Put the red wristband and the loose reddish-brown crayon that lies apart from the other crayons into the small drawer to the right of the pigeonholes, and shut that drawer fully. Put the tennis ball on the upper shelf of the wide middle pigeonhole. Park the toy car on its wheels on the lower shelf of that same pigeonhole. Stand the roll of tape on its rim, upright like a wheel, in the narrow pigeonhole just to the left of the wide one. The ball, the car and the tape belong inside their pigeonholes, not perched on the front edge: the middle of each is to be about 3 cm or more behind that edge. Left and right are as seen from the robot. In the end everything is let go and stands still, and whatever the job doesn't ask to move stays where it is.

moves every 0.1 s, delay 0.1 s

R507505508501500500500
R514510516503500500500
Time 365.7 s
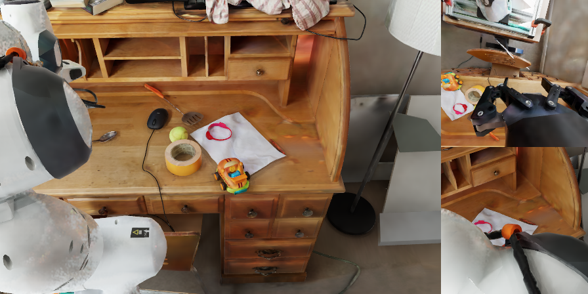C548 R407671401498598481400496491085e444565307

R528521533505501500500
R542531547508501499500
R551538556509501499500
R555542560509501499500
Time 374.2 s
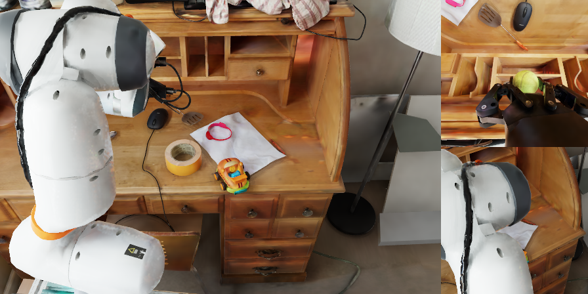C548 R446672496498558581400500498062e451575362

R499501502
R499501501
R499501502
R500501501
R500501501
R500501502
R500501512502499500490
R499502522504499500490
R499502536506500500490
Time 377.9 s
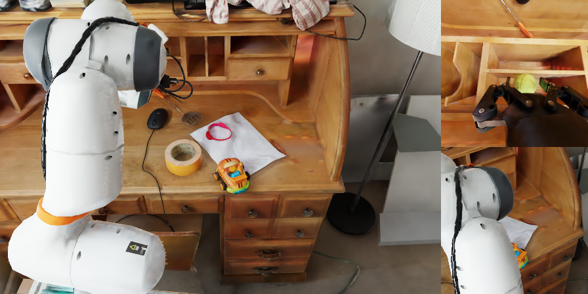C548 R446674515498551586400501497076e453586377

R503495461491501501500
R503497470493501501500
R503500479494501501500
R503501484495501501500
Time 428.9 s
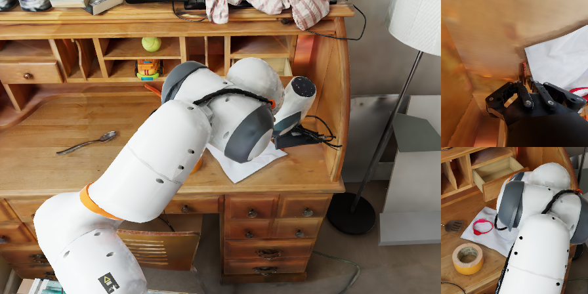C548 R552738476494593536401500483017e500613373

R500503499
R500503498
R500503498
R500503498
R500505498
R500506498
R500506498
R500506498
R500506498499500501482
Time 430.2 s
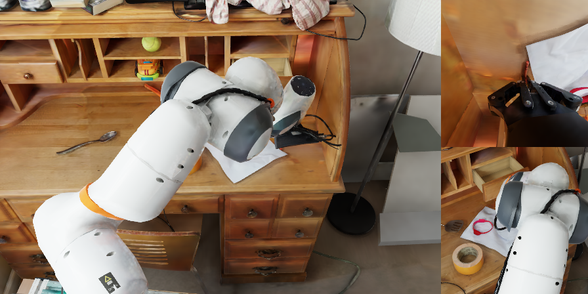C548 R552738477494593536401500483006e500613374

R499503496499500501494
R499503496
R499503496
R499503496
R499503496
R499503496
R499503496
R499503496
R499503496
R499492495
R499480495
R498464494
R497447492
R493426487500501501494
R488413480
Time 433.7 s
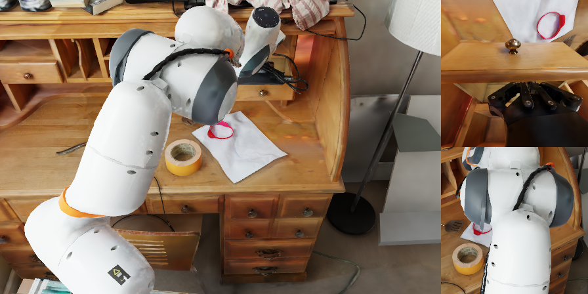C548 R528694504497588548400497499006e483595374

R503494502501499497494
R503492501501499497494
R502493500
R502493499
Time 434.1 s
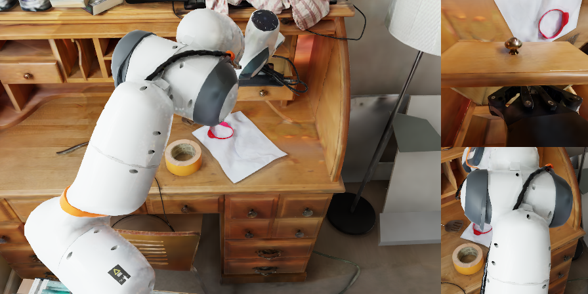C548 R528695505498587548400498499006e483596375

R501494499
R500495498
R499496498
R499497497
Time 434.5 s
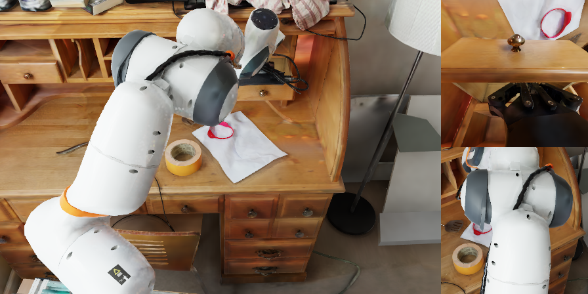C548 R529694505499587549400500498006e483596375

R499498497
R498500497
R498501497
R498501497
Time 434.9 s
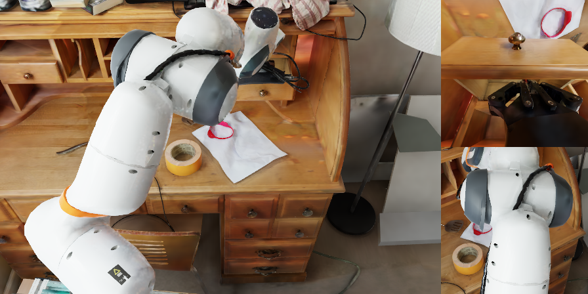C548 R529693505499587549400500498006e483596375

R499501497
R499500498
hold
hold
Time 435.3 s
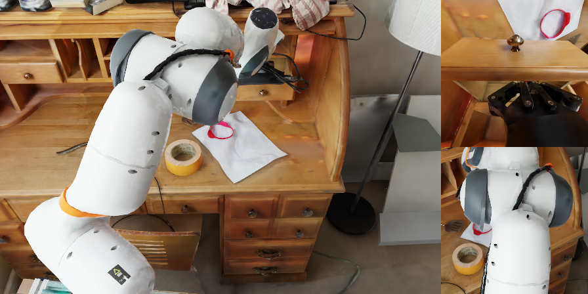C548 R528693505499587549400500498006e483595375

hold
hold
hold
R501500499500500500515
R501500500500500500515
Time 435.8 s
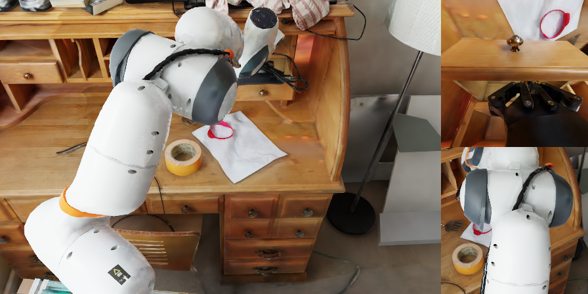C548 R528693505499587549400500498006e483595374

R501489495500500500514
R500478490500500500505
R500460482
R498445475
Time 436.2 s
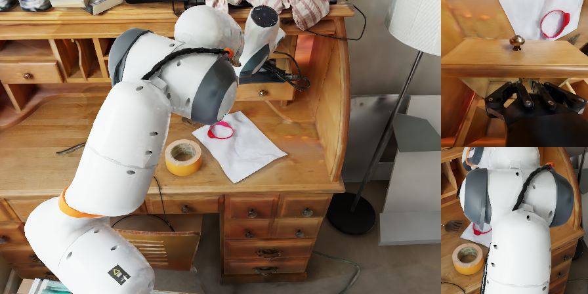C548 R529690504500587549400501498020e482593373

R491444461498501502500
R484448449497503503500
R474465432496507503507
R467478420495510503507
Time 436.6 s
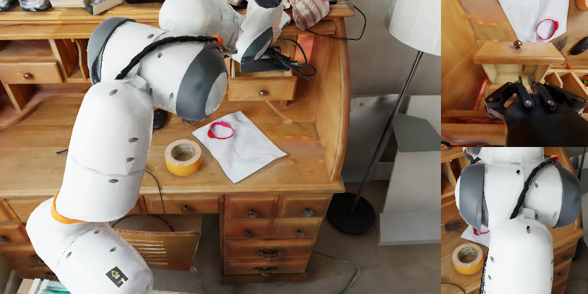C548 R530674495502587548400502501020e477583364

R462503420495512503508
R462521426495513502500
R469547451497511501500
R476566475498509501500
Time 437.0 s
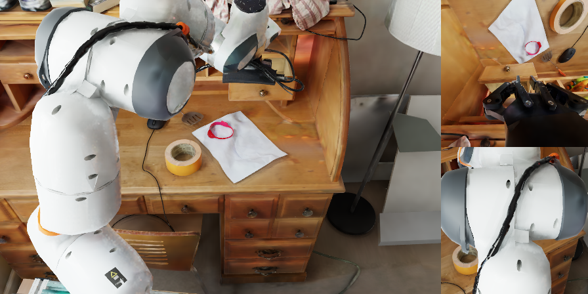C548 R521675473505590542401500511029e468573352

R483579499499507500500
R489584516500505500500
R493586527501504500500
R496586533501504500500
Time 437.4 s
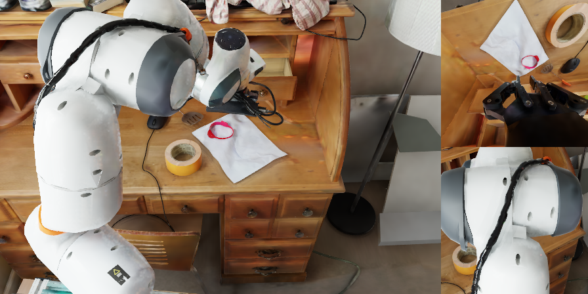C548 R514696468507592539402500518029e468575356

R500571532501503500500
R502556532
R505533527
R507516523
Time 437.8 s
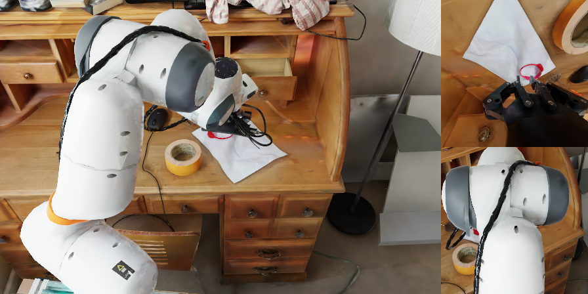C548 R511717471507592538402499521029e474584368

R507506519
R506502516
R504502515
R503503513
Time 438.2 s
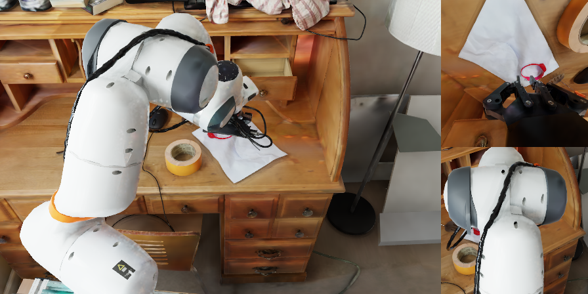C548 R512719473507592539402499521029e475587371

R503504511
R502504508
R502503505
R501501502
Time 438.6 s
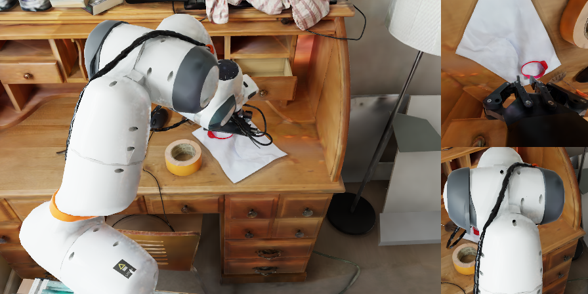C548 R512720476508591540402499521029e475588372

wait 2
R499498499
R499499498
R499499498
R500499498
R500499498
R499499498
R500499498
R499499498
R499499498
R499499498
R499499498
R499499498
R500499498
R500511501500501500500
R501523503
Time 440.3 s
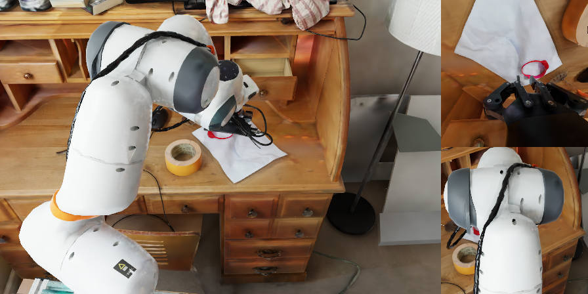C548 R513721477508591540402499521029e476590373

R502535506
R502545510
R503543513
R504538516
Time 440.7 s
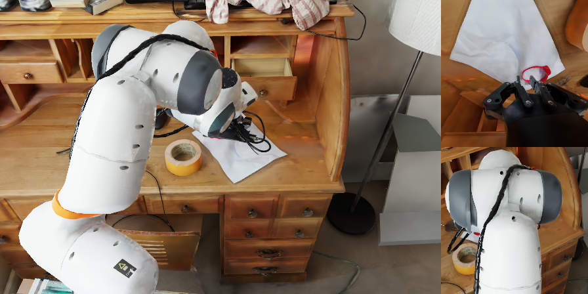C548 R512728476508592539402499522029e477593376

R505526515
R506516514
R505509512500501499470
R505506510500501499470
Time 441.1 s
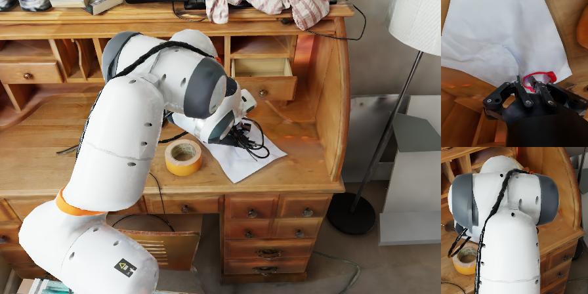C548 R512734477508592539403499522028e478598379

R503505509500500500473
R502506508500500500483
R502507506500500500493
R502506504
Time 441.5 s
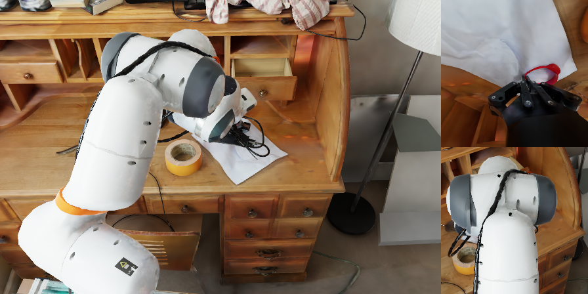C548 R513734479509591540403500523004e478598380

R501505502
R500505500
R499505498
R499505498
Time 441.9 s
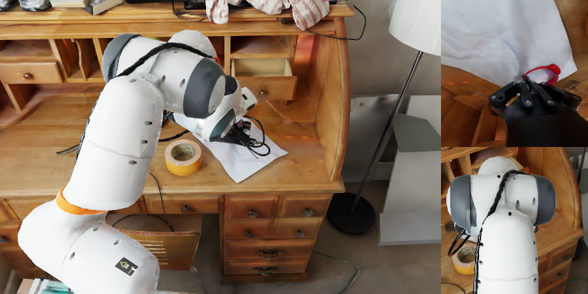C548 R514734480509591540403500523004e478599381

R499505497
R499505497
R499505497
R499505497
R499505497499500501515
R499505497499500501515
R499506497499500501514
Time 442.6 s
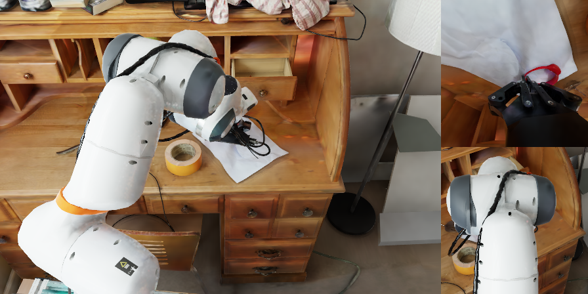C548 R514735480509591540403500523009e478600381

R499504498499500501505
hold
R500495500
R500495500
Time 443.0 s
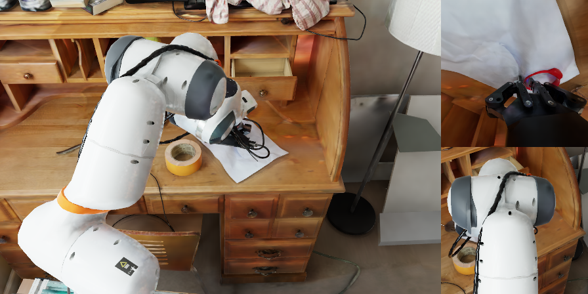C548 R513737480509592539403500523019e478601382

R500495499
R500496499
R499496499
R499496498
R499496498
R499497498
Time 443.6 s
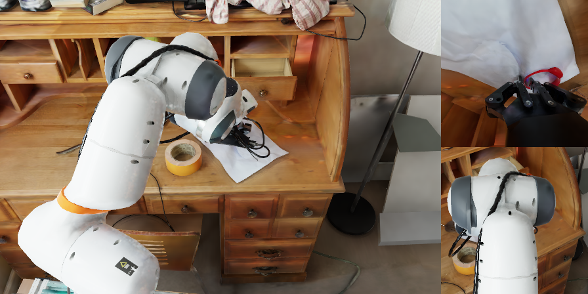C548 R513737480509592539403500523019e478601382

R499497498
R499498498
R499499498
R499500497
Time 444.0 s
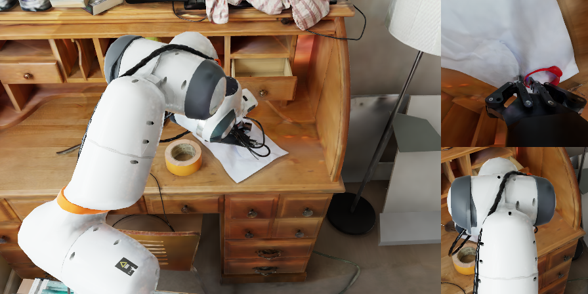C548 R514736480509592539403500523019e478600381

R499500497
R499500498
hold
hold
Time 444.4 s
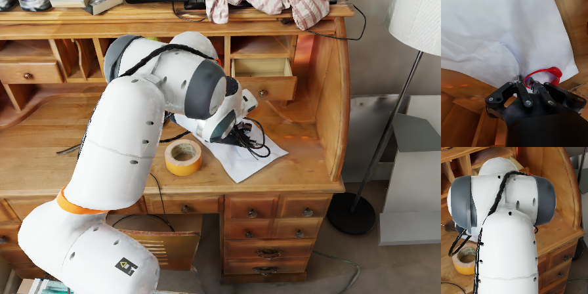C548 R514736479509592539403499523019e478600381

hold
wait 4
R500500500501500500481
R500500500501500500481
R500500500501500499484
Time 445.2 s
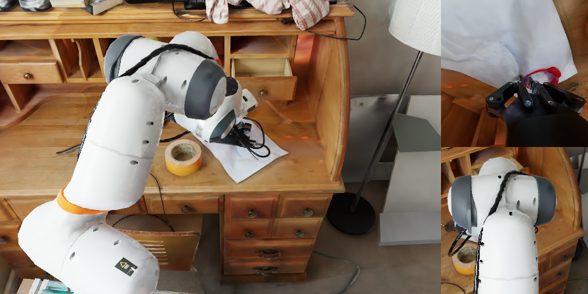C548 R513736479508592539403499523011e478600381

R501500501501500499493
R501499501501500499494
R501499501501500499494
hold
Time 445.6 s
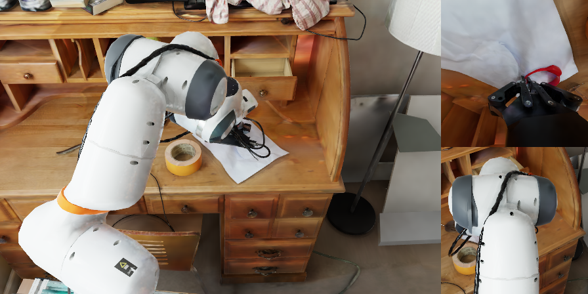C548 R513736479508592539403499523006e479600381

hold
hold
hold
hold
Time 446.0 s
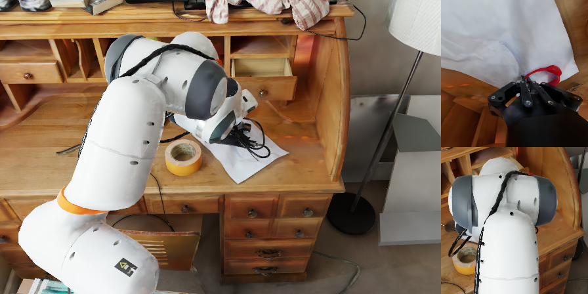C548 R513736479509591540403499523006e479600381

R499489500
R499477499
R500462493
R500451485
R502443465498497501494
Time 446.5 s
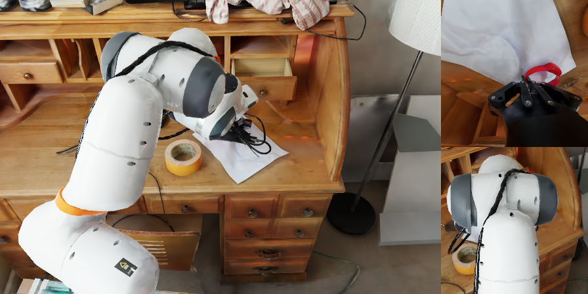C548 R514730480510590542403500522006e478596378

R504438447498496502494
R511434437496494502494
R518431433494494502494
R528428445489494502494
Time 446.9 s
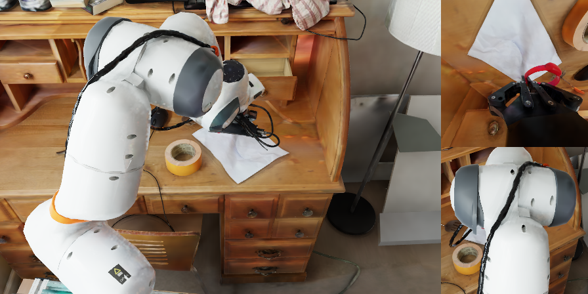C548 R517712470508590542402500519006e476583365

R535426458485494503494
R542426480483495503494
R550428498482495503494
R550439527489495502494
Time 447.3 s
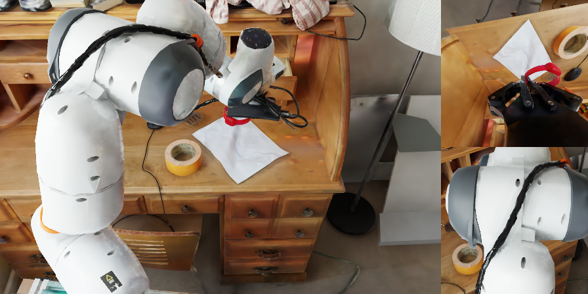C548 R527690457504595530401500512006e471573351

R548450550495495501494
R537471573504495501494
R528487588510494501494
R520498595514493501494
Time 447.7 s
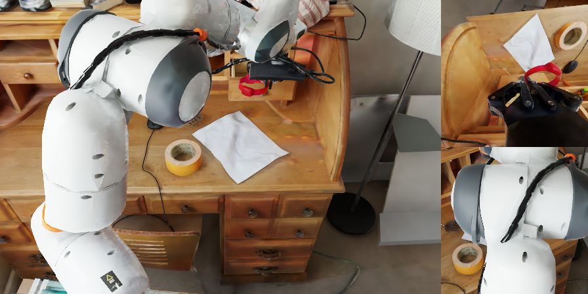C548 R538672469502596529400500507006e474576354

R515501598517493501494
R514501585516494501494
R514500570513496501494
R514501546509498501494
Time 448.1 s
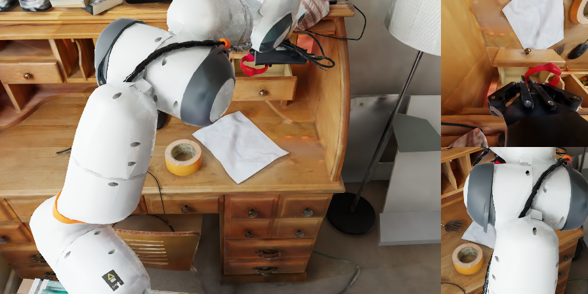C548 R539670493500590543400500499006e482585364

R513501529505500501494
R511502517503500501494
R508502512
R506502510
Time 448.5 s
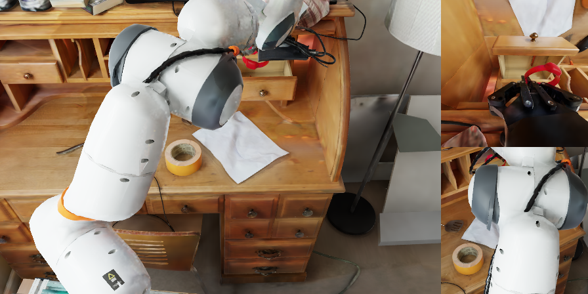C548 R541670500499588547400500498006e485590368

R505503508
R505504506
R503504504
R502502502
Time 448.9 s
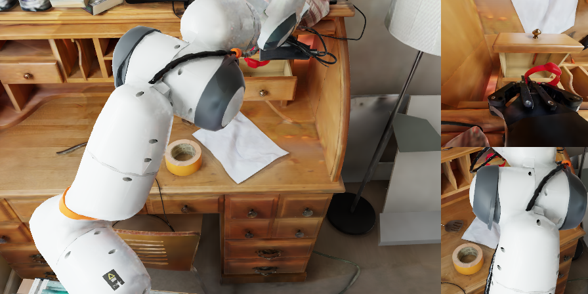C548 R542670502499588548400500498006e486591369

hold
hold
R498499498
R498499497
